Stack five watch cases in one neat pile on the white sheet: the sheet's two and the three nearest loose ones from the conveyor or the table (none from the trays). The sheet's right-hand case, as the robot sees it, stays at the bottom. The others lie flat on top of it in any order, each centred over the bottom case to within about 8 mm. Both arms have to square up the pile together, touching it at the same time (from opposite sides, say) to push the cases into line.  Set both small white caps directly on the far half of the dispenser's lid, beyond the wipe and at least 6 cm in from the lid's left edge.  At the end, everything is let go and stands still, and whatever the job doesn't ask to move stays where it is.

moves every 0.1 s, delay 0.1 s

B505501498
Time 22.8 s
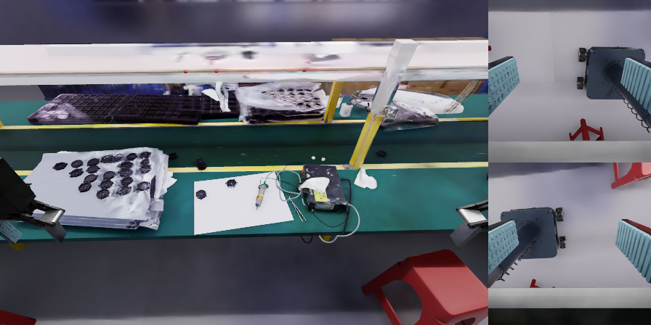C541 R609601304496600500600504493086 L393614315502600499600498502086 E500541

L499501498 B510501499
L499501498 B515501500
B518502500
B519502499
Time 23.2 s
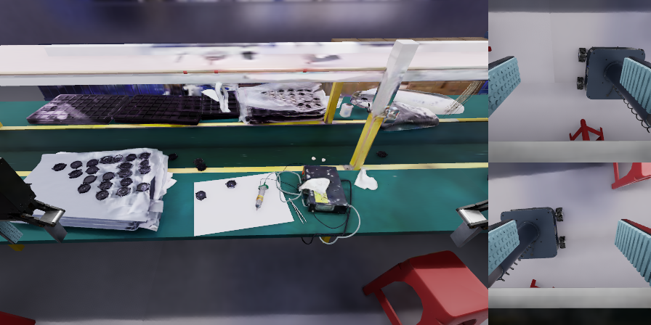C541 R608599310496600500600504493086 L393612321502600499600498502086 E500541

B519502499
B519502500
B519502500
B519502500
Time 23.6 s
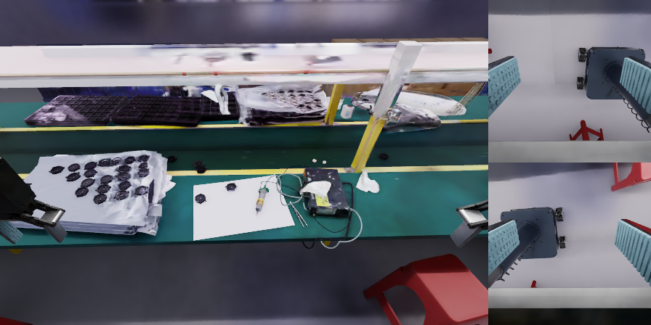C540 R607600305496600500600504493086 L392613316502600499600498502086 E500541

B519503500
B519503500
B519503500
B519502500
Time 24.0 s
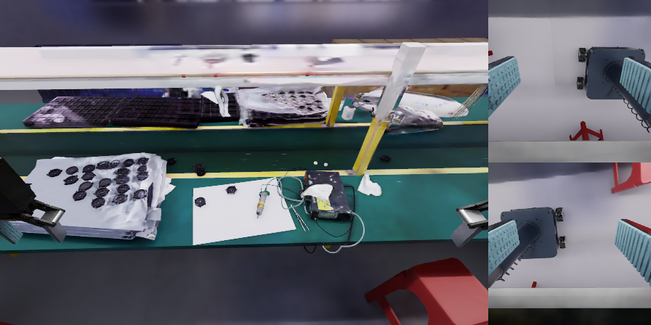C541 R608600305496600500600504492086 L392613317502600499600498501086 E500541

B519502500
B519502500
B519502500
B519502500
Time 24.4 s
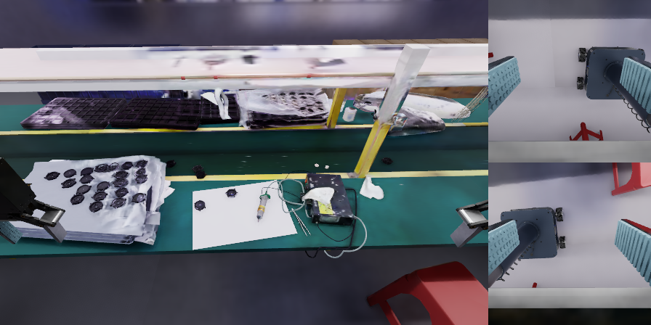C541 R605598305496600500600504492086 L389611318502600499600498501086 E500541

B519502500
B519503500
B519503500
B519503500
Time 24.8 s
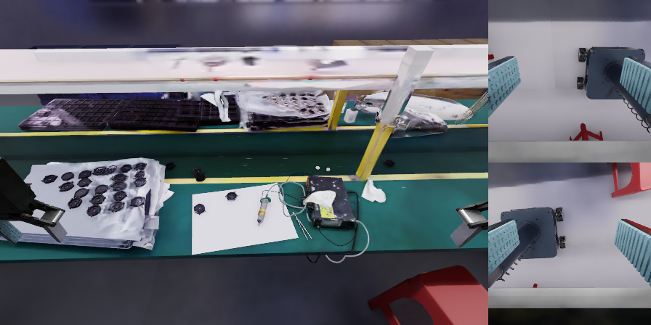C541 R609602308496600500600504492086 L393615320502600499600498501086 E500541

B519502500
B519502500
B519502500
B519502500
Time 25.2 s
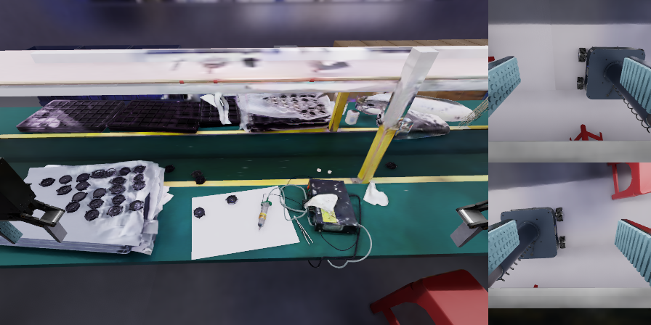C541 R605601301496600500600504492086 L390614314502600499600498501086 E500541

B519502500
B519502500
B519503500
B519503500
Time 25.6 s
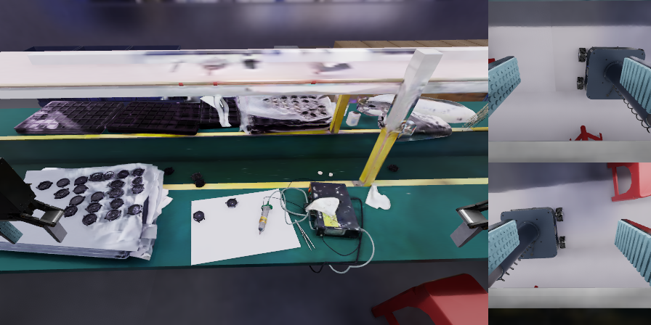C541 R607601304496600500600504491086 L392614319502600499600498500086 E500541

B519503500
B519502500
B519502500
B519502500
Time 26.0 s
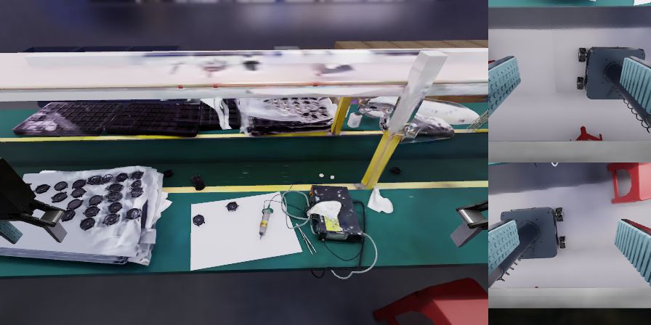C541 R609599304496600500600504492086 L393612317502600499600498501086 E500541

B519502500
B519502500
B519502500
B519503500
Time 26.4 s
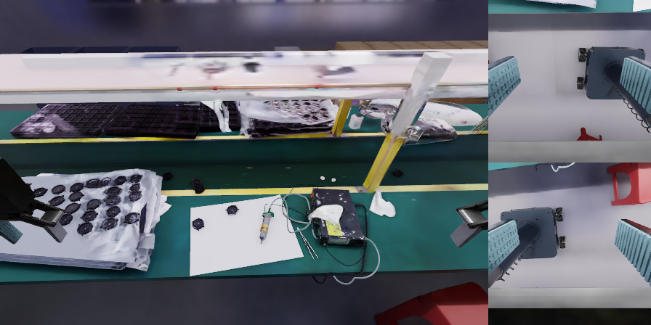C541 R611604305496600500600504492086 L395617316502600499600498501086 E500541

B518503500
B518503500
B519502500
B519502500
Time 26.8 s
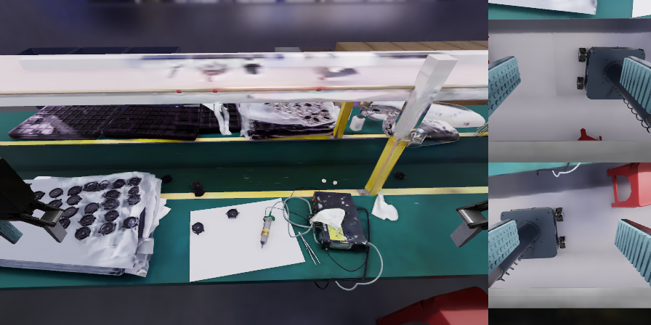C540 R607599305496600500600504492086 L392612318502600499600498501086 E500541

B519502500
B519502500
B519502500
B519502499
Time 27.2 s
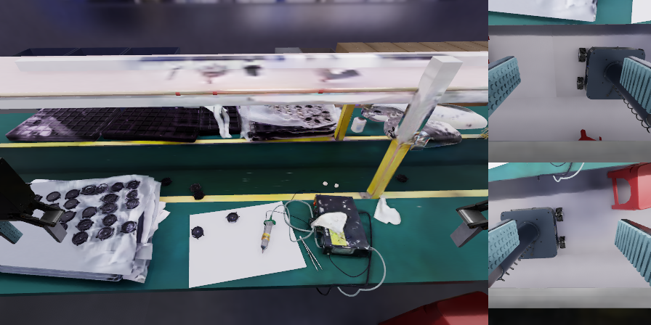C541 R605601306496600500600504492086 L390614318502600499600498501086 E500541

B519503499
B519503500
B519503500
B519502500
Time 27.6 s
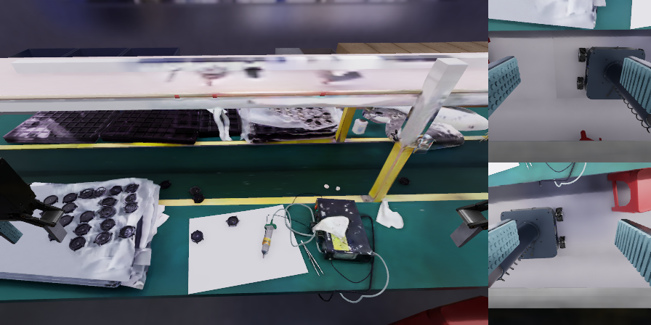C541 R608602307496600500600504493086 L392615317502600499600498502086 E500541

B519502500
B519502500
B519502500
B519502500
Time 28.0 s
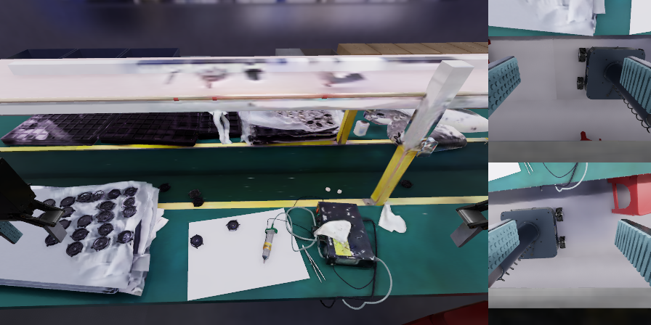C541 R609601306496600500600504494086 L394614313502600499600498503086 E500541

B519502500
B519503500
B519503500
B519503500
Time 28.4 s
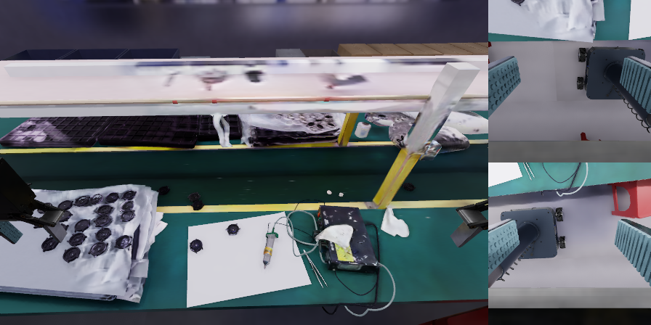C541 R606601309496600500600504494086 L390614317502600499600498503086 E500541

B519502500
B519502500
B519502500
B519502500
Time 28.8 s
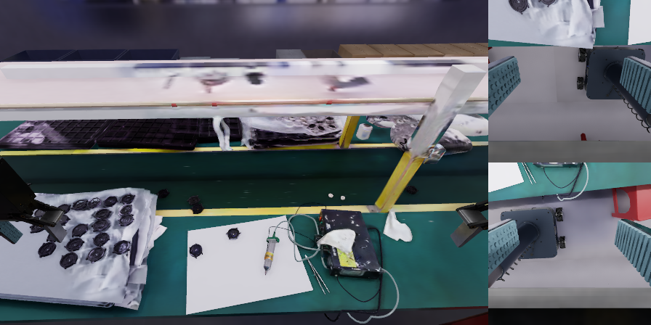C541 R609600306496600500600504493086 L393613317502600499600498502086 E500541

B519502500
B519502500
B519503500
B519503500
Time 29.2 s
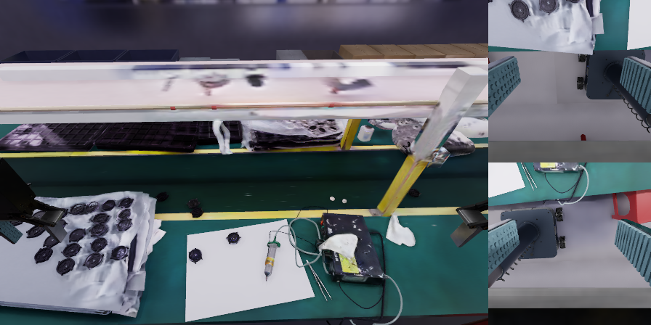C541 R609601308496600500600504494086 L393614317502600499600498503086 E500541

B519503500
B519502500
B519502500
B519502500
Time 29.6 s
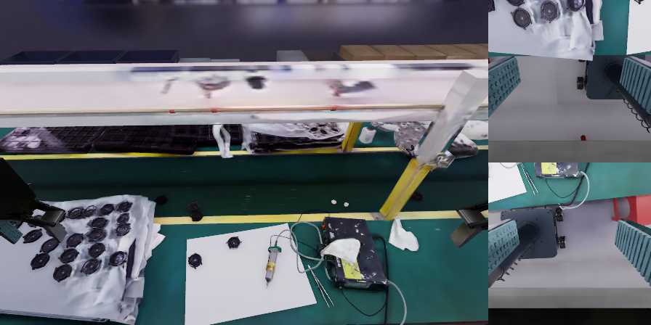C542 R610602300496600500600504492086 L395615313502600499600498500086 E500541

B519502500
B519502500
B519502500
B519503500
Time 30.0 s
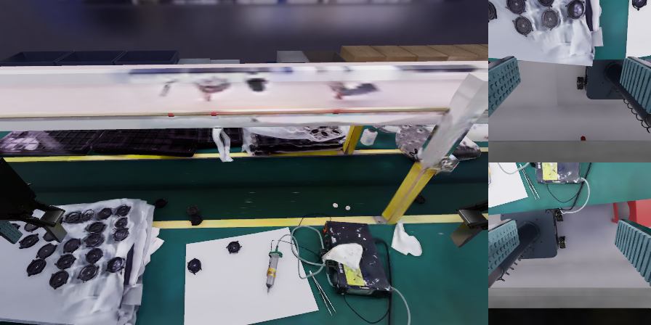C540 R608594308496600500600504492086 L393607320502600499600498501086 E500541

B519503500
B519503500
B519502500
B519502500
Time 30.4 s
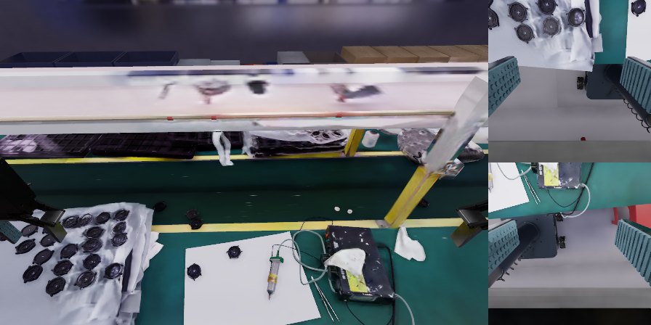C540 R609599307496600500600504494086 L393612316502600499600498502086 E500541

B519502500
B519502500
B519502500
B518503500
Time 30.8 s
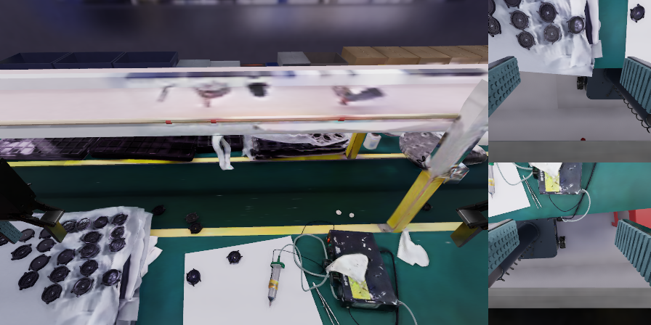C541 R610602304496600500600504491086 L395615318502600499600498500086 E500541

B518503500
B518503500
B519502500
B519502500
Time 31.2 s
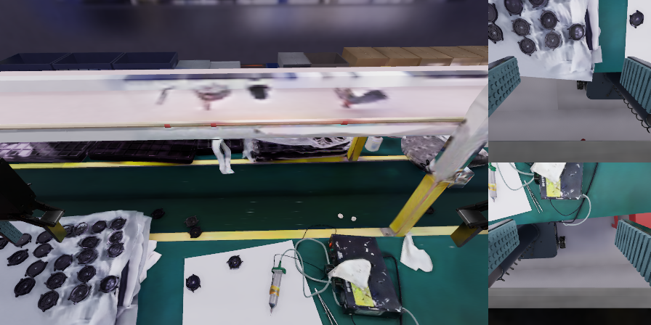C541 R604606305496600500600504492086 L389619317502600499600498501086 E500541

B519502500
B519502500
B519502500
B519502500
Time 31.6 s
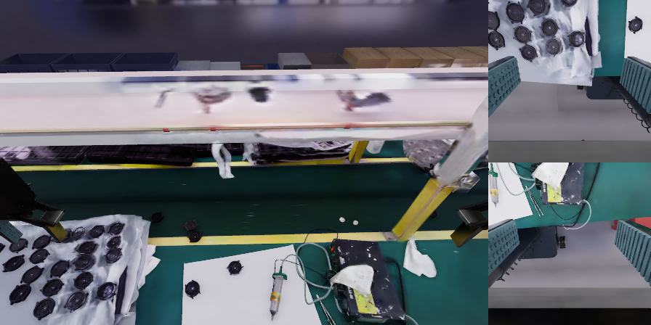C541 R607600302496600500600504494086 L391613311502600499600498502086 E500541

B519502500
B519503500
B519503500
B514502500
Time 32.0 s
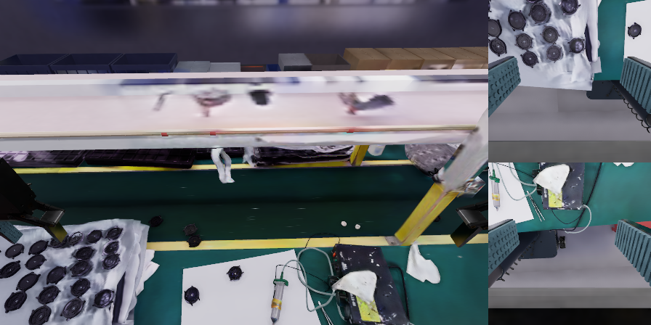C541 R609601305496600500600504492086 L393614317502600499600498501086 E500541

B509502500
hold
hold
hold
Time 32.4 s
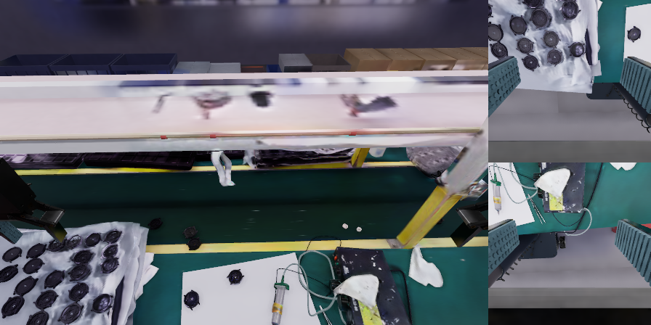C540 R604600307496600500600504493086 L389613317502600499600498502086 E500541

hold
R499508507502500500500 L507505506502497501500
R498517514504499500500 L515510513505495502500
R498528522505499499500 L525517520508493504500
R497537528507499499500 L532522526510491505500
R496544533507499499500 L541527532510491504500
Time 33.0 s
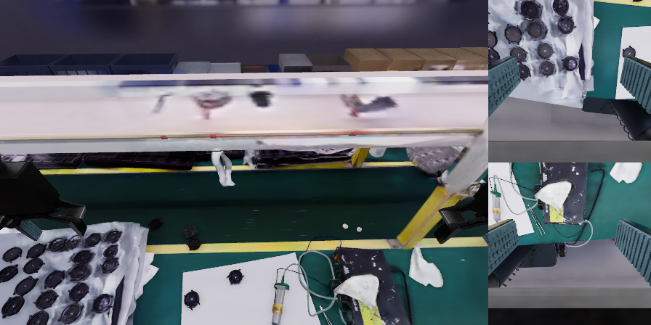C540 R604609315497600507600503495086 L397618324498600508599501513086 E500541

R497547535507499499500 L546530536510491503500
R496549537507499499500 L549531537511491503500
R495550536507499499500 L550532537511492503500
R496549536507499498500 L548530535511492503500
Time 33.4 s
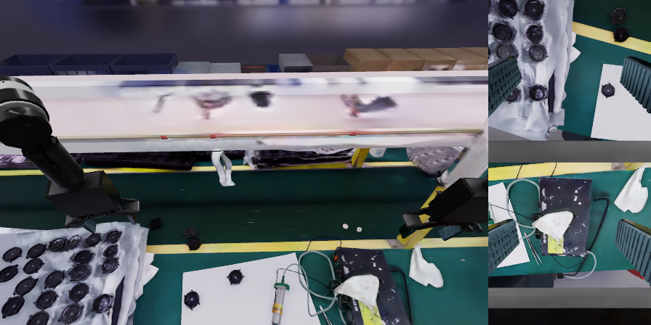C540 R602629331498598518600502497086 L416631340490597523595503530086 E500541

R496549535507499498500 L544528532511492503500
R495550535507498499500 L534522524509494502500
R495548536507498499500 L526515517507496501500
R496538527505499499500 L513507508504498501500
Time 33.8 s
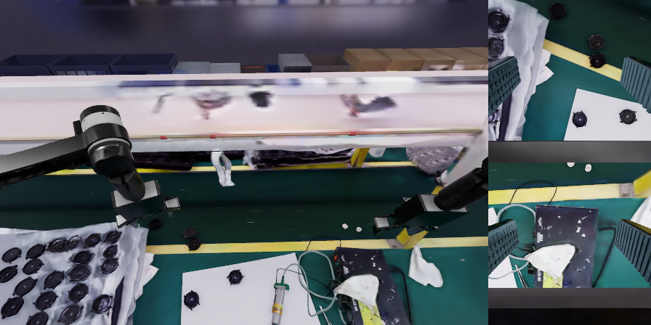C540 R600650347500596529600501498086 L432641352484592536591500541086 E500541

R497527518504499499500 L504502501
R498514510
R499503501
hold
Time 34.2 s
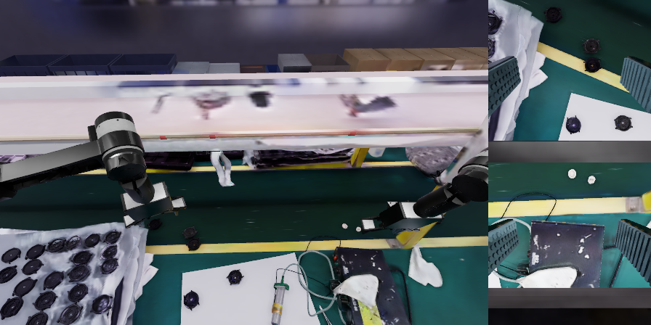C540 R599659354500594534600500500086 L434643353483591538591500542086 E500541

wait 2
R503507508500500500482
R506515515500500500482
R510525523500500500487
R513532530
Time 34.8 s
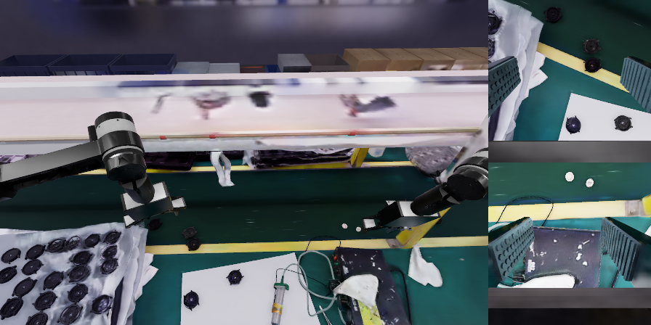C540 R601664358501594534600500499063 L434643353483591538591500542086 E500541

R516536533499501500505
R515538535498501500500
R514538535496502500500
R515539535495503500500
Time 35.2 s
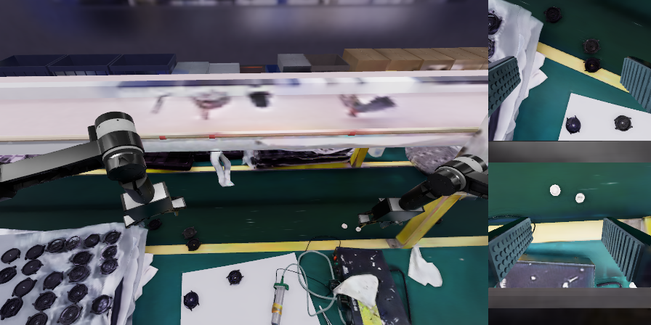C540 R610681375502595531600499497066 L434643353483591538591500542086 E500541

R513537531496504501500
R509534527496503501500
R506527519496502500500
R505520512497503500500
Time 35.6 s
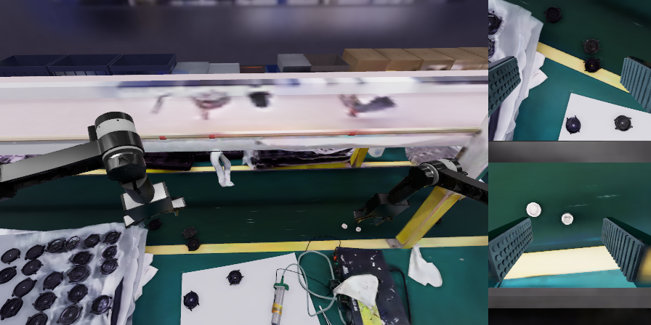C540 R614694386502597526600499494066 L434643353483591538591500542086 E500541

R501515506
R497512501
R502506499
hold
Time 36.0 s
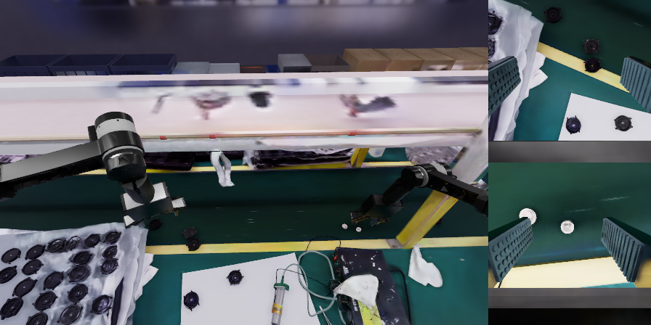C540 R614700388502597524600500492066 L434643353483591538591500542086 E500541

hold
hold
R500508500500500500478
R500517500500500500478
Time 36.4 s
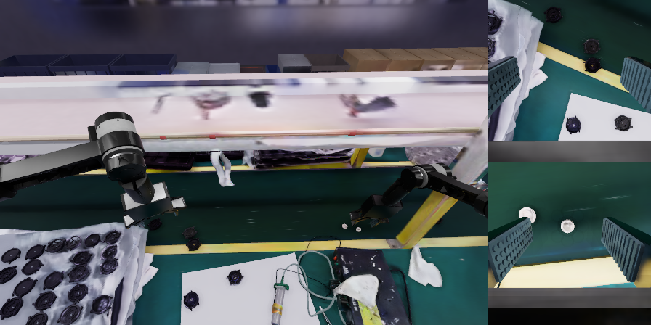C540 R614701388502597524600499492063 L434643353483591538591500542086 E500541

R499517499500500500485
R498513499
R499509500500500500505
R500507500
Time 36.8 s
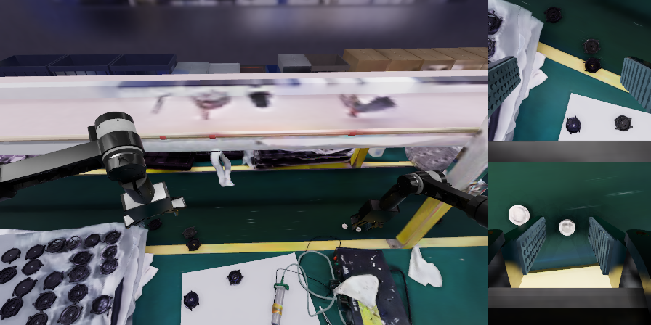C540 R614707388502597524600499492042 L434643353483591538591500542086 E500541

R500504500
R499503500
hold
hold
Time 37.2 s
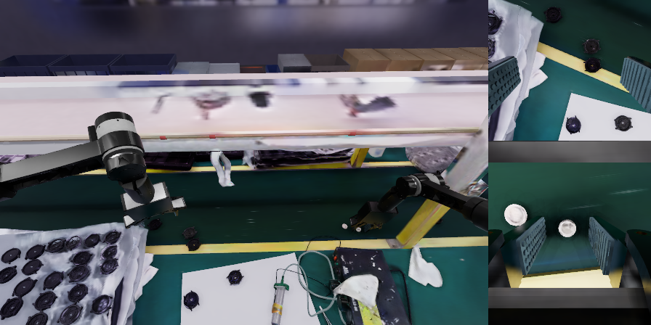C540 R614709388502597524600499492043 L434643353483591538591500542086 E500541

hold
hold
R500500500500500500465
R500499500500500500465
R500500499500500500476
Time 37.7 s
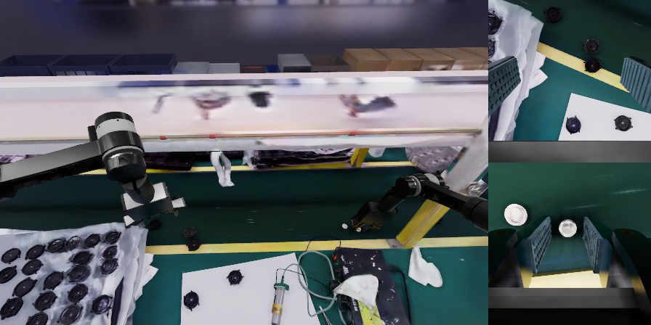C540 R614709388502597524600499492023 L434643353483591538591500542086 E500541

R501500500500500500494
R500499500500500500494
R500500500500500500494
R502489500
R498478500
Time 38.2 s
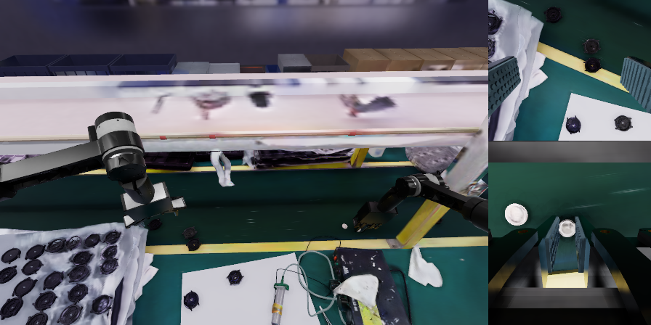C540 R614708388502597524600500492015 L434643353483591538591500542086 E500541

R501464496503500500490
R501455491507500500490
R498464474509499500490
R499475458509499500490
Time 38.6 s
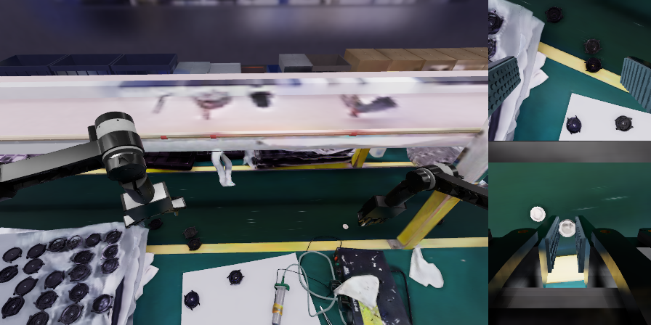C540 R612694385502595531600501492015 L434643353483591538591500542086 E500541

R496486449506499500490
R503493448504500499490
R500495447501500499490
R498495446497500500490
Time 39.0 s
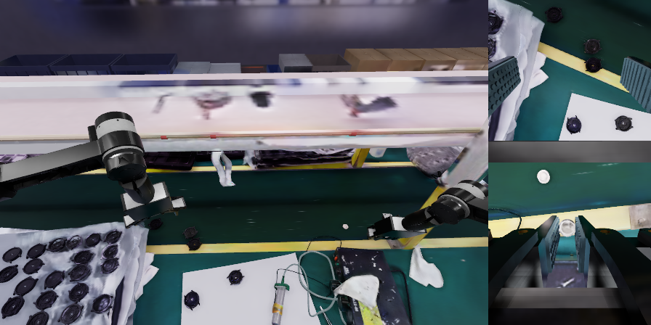C540 R611688364502592538600501493015 L434643353483591538591500542086 E500541

R498498455494500500490
R499501465491500500490
R501505477491501500490
R499507486492501500490
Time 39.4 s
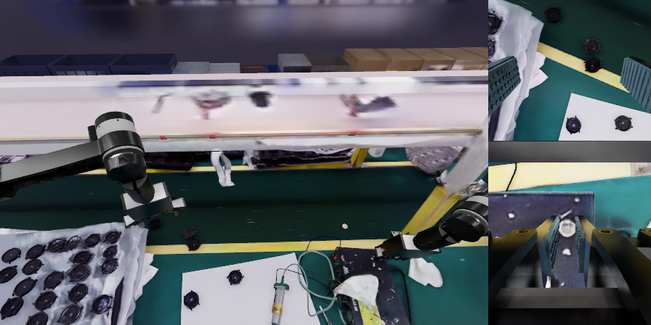C540 R610688346502596529600501493015 L434643353483591538591500542086 E500541

R499508494496500500490
R499507499
R500505499
R500503499
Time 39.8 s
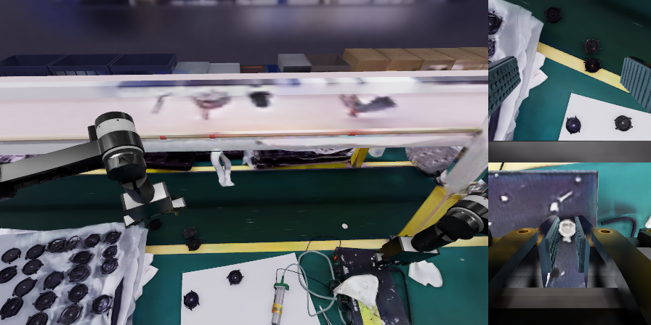C540 R610691343502597524600500492015 L434643353483591538591500542086 E500541

R500502500500500500521
R500501500500500500521
R500501500500500500519
R500500501500500500505
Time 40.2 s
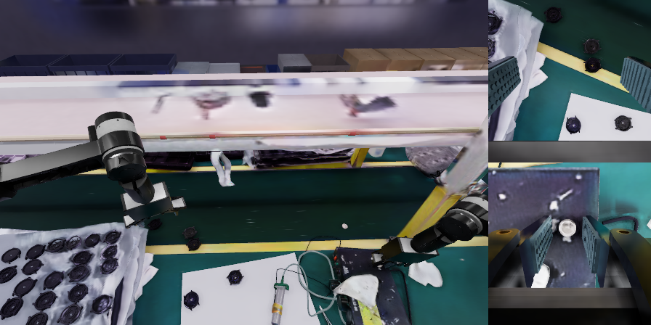C540 R610691343502597524600500492032 L434643353483591538591500542086 E500541

hold
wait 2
R500492504
R499483509
R495490528500497500500
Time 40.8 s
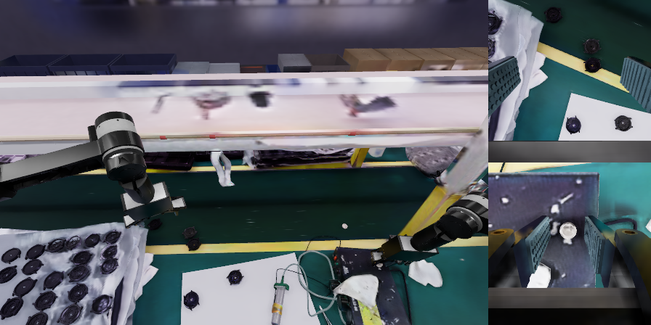C540 R609689344502597524600500492034 L434643353483591538591500542086 E500541

R493499545500494500500
R492505551500491500534
R488509552500488500534
R488510552500488500525
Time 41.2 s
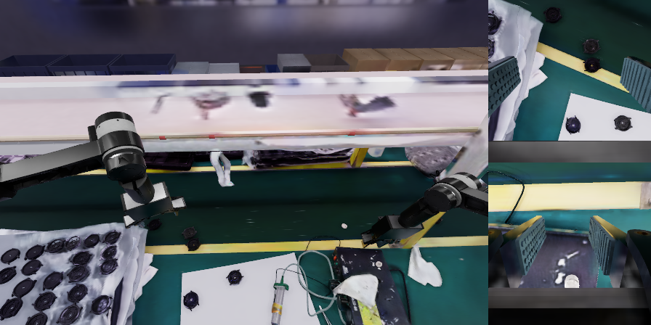C540 R607690362500597524600499504052 L434643353483591538591500542086 E500541

R491510552500489500507
R489511549500488500500
R489512545500488500500
R491512531500491501500
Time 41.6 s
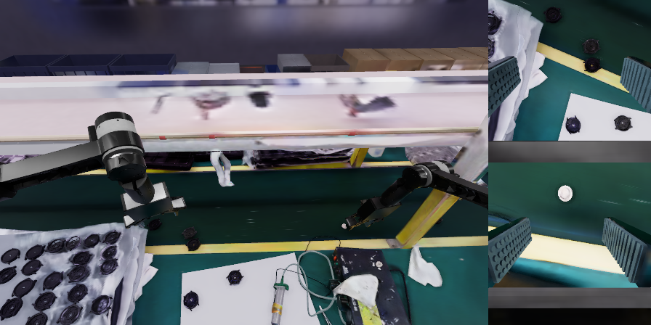C540 R604695384496597523597499523068 L434643353483591538591500542086 E500541

R496512521500494501500
R494511510500496501500
R499511503
R498506500
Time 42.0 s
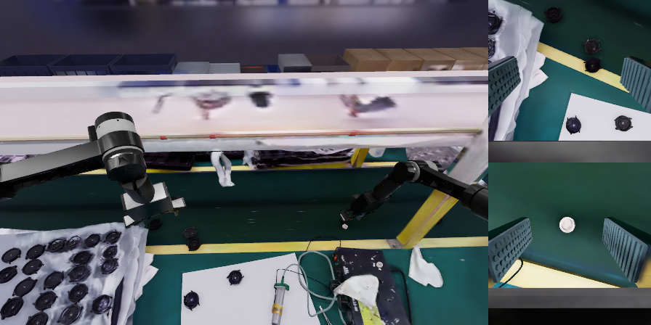C540 R602699392493597523595500531068 L434643353483591538591500542086 E500541

hold
hold
hold
R500508502500501500476
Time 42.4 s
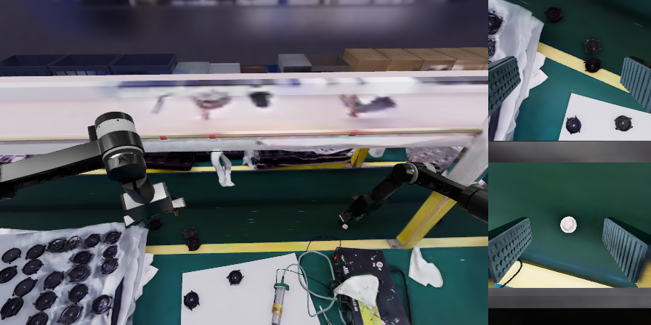C540 R602700391493597522595500531068 L434643353483591538591500542086 E500541

R500517504500501500476
R498517502500500500484
R498514501
R499510500500500500505
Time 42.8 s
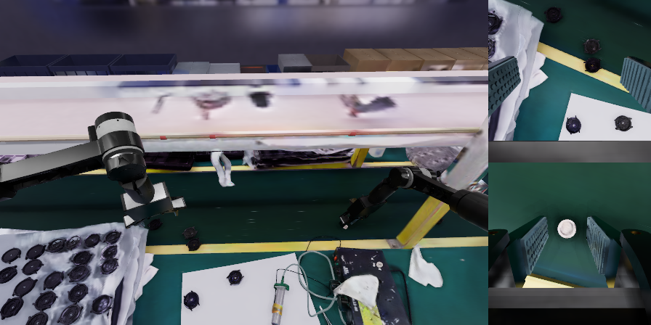C540 R602706393493597523595500531040 L434643353483591538591500542086 E500541

R499507500
R499504500
R499503500
hold
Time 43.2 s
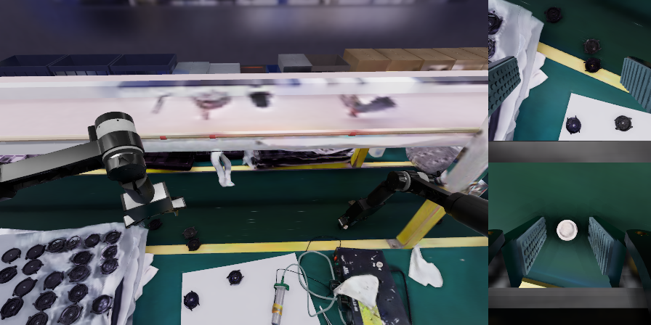C540 R602709393493597523595500531042 L434643353483591538591500542086 E500541

hold
hold
hold
R500500500500500500465
